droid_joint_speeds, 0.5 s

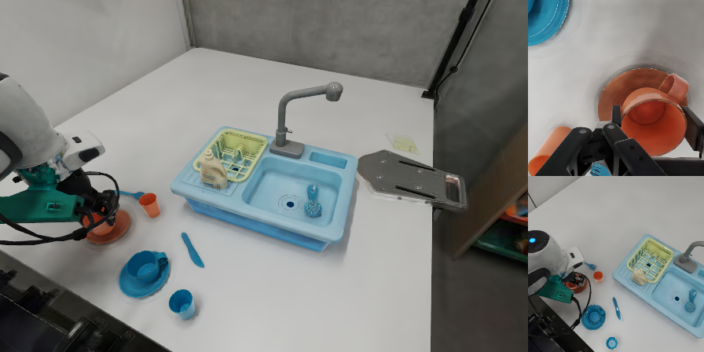R joints 15 36 5 -149 25 189 -28, 391 110 48, 6 3 -100, -40 91 0, 58. Camera 205 -375 545, 65 28 -70, 39 -92 0

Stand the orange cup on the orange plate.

[-0.02, 0.01, 0.02, 0.01, 0.02, 0.01, -0.03, 0.80]
